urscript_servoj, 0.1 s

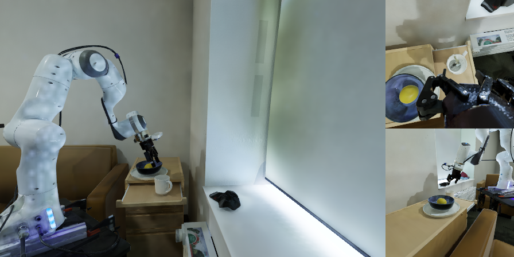R joints 9 21 -1 -125 -47 148 -76, 591 34 139, 23 -36 -91, -84 -54 1, 88. Camera -207 -847 516, 79 60 -13, 61 -79 0
servoj([0.1633, 0.3644, -0.0240, -2.1751, -0.8247, 2.5746, -1.3244])
rq_move(1)

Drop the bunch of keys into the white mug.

servoj([0.1578, 0.3614, -0.0208, -2.1770, -0.8250, 2.5764, -1.3253])
